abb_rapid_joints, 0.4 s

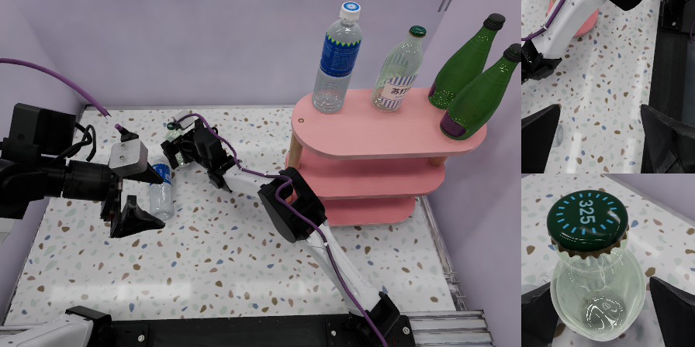R joints 41 154 117 28 -5 -1, 534 185 72, 69 71 -16, 72 -69 0, 86. L joints -17 67 88 -73 50 44, 188 126 342, 15 -85 -51, -98 -18 1, 86. Camera -84 -36 838, 55 -3 -84, -4 -100 2
T_ROB_R: MoveAbsJ [41.4,153.8,117.2,27.9,-4.6,-1.3], vmax, fine, tool0;
T_ROB_R: g_MoveTo 86.3;
T_ROB_L: MoveAbsJ [-17.4,67.5,88.2,-72.8,50.0,44.0], vmax, fine, tool0;
T_ROB_L: g_MoveTo 86.3;

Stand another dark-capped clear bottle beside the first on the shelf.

T_ROB_R: MoveAbsJ [41.6,153.8,116.8,27.9,-4.1,-1.0], vmax, fine, tool0;
T_ROB_R: g_MoveTo 82.0;
T_ROB_L: g_MoveTo 86.1;
